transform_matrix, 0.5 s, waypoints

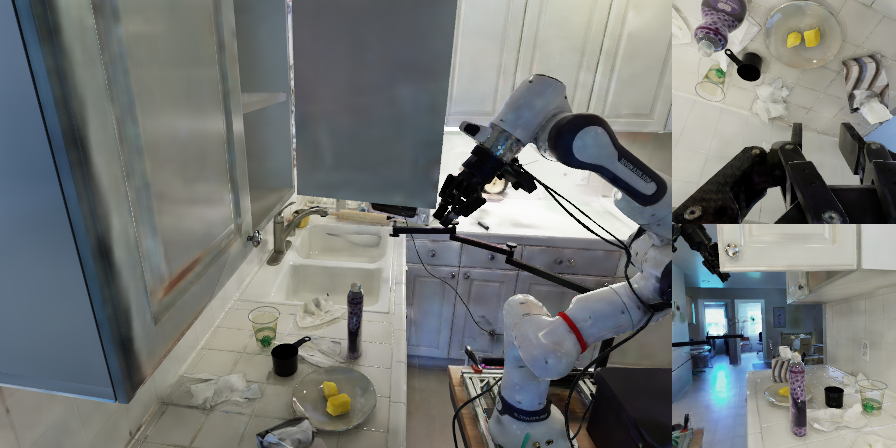R 256 1 499, 55 4 -84, -21 97 -9, 28. Camera 473 861 820, 2 -93 -37, -100 -2 0
matrix: -0.809 -0.211 0.548 0.256 -0.225 0.973 0.043 0.001 -0.543 -0.088 -0.835 0.499; gripper: 0.028

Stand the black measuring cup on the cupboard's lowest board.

matrix: -0.791 0.223 0.570 0.438 0.087 0.962 -0.257 0.037 -0.606 -0.154 -0.780 0.418
